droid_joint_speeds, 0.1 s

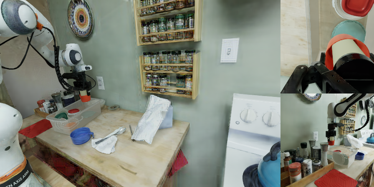R joints 14 14 15 -113 -6 127 23, 537 279 178, 1 0 -100, -14 99 -1, 73. Camera -55 -611 502, 78 53 -34, 54 -84 -9

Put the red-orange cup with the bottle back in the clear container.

[0.03, 0.05, 0.01, 0.02, -0.02, 0.03, 0.05, 0.63]
